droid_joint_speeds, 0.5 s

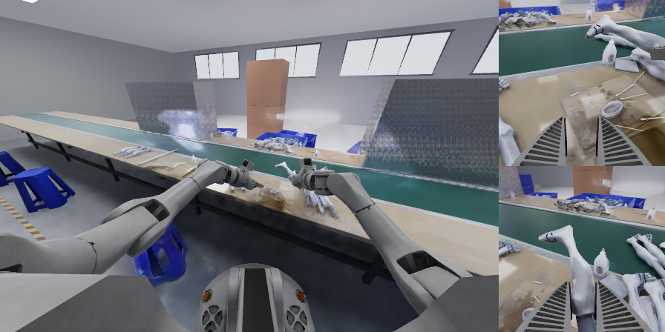R joints -65 -25 -14 -103 46 -52 -27, 493 -225 122, 87 3 -50, 3 -100 0, 34. L joints 41 18 41 -72 -29 44 -16, 499 -31 73, 60 -52 -60, -66 -75 0, 43. Base. Camera -242 26 583, 89 0 -46, 0 -100 0

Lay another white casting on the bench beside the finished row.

[0.00, 0.00, 0.00, 0.00, 0.00, 0.00, 0.00, 1.00, 0.29, -0.19, -0.37, -0.35, -0.10, 0.34, 0.81, 0.63, 0.000, 0.000, 0.000]
